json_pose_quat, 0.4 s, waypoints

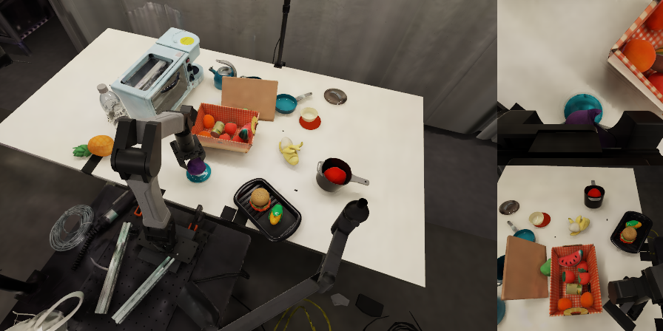R 297 46 57, 8 9 -99, 74 -67 0, 51. Camera -144 -339 918, 51 19 -84, 34 -94 0
{"arm": {"position": [0.297, 0.046, 0.057], "rotation": [0.027, -0.913, -0.404, -0.056], "gripper": 0.051}}

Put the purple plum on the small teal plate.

{"arm": {"position": [0.294, 0.046, 0.039], "rotation": [0.028, -0.914, -0.401, -0.047], "gripper": 0.047}}
